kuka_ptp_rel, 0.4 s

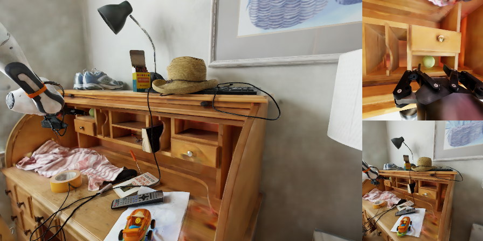R joints 15 29 22 -102 -143 149 140, 680 443 289, 90 31 -29, -33 94 0, 76. Camera 236 -662 454, 77 61 -20, 62 -78 0

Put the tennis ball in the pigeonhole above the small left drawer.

END
